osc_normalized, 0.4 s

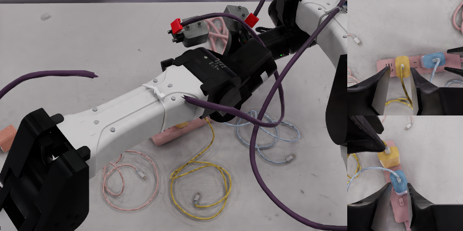R 444 -112 106, -16 92 -35, 98 17 1, 24. L 396 -39 123, 75 29 -59, 34 -94 -3, 31. Camera -85 9 760, 56 -4 -83, -5 -100 1

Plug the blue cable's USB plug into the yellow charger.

[-0.010, 0.044, -0.024, 0.000, 0.004, 0.003, 0.56, 0.001, -0.001, -0.081, 0.010, 0.002, 0.000, 0.43]
